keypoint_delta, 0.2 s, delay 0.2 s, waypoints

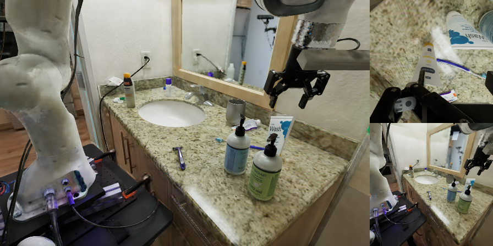R 288 189 498, 0 98 19, -100 0 0, 81. Camera 400, 1 44 90, 100 -1 0

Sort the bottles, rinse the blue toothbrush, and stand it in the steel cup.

R526508530506499507492499503
